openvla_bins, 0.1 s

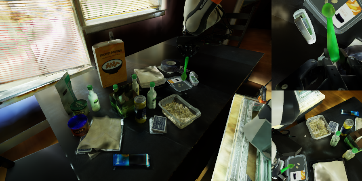R 334 -213 870, 17 67 72, -91 -16 37, 22. Camera 544, -5 -80 -60

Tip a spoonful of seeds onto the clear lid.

129 128 125 124 126 129 0
